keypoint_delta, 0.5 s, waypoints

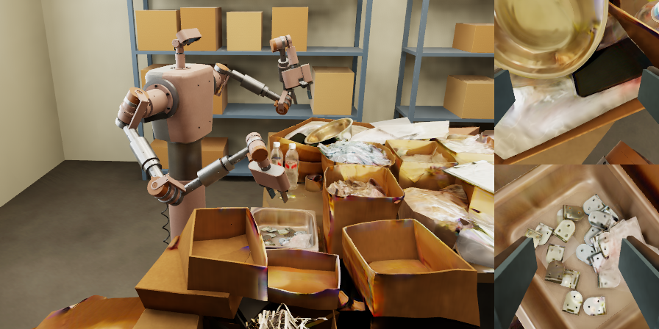R 118 677 1502, 33 87 37, 75 0 -66, 51. L 275 448 2166, 27 96 -8, -87 21 -44, 78. Camera 868, 0 34 94, 100 0 0

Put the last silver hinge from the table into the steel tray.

done
